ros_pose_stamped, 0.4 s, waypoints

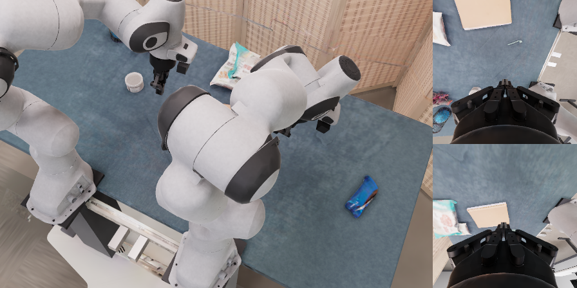R 351 -287 196, -9 40 -91, -98 -18 2, 1. L 304 75 223, -18 10 -98, -97 -20 15, 2. Camera -355 -447 1271, 46 23 -86, 45 -89 0
right_pose: {position: {x: 0.3505, y: -0.2874, z: 0.1957}, orientation: {x: -0.750, y: 0.628, z: 0.165, w: 0.125}}
right_gripper: {position: 0.0014}
left_pose: {position: {x: 0.3044, y: 0.0749, z: 0.2230}, orientation: {x: 0.769, y: -0.631, z: -0.101, w: 0.016}}
left_gripper: {position: 0.0016}

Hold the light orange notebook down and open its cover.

right_pose: {position: {x: 0.3597, y: -0.2931, z: 0.1517}, orientation: {x: -0.756, y: 0.596, z: 0.221, w: 0.156}}
right_gripper: {position: 0.0000}
left_pose: {position: {x: 0.2999, y: 0.0128, z: 0.1816}, orientation: {x: 0.787, y: -0.599, z: -0.140, w: 0.040}}
left_gripper: {position: 0.0000}
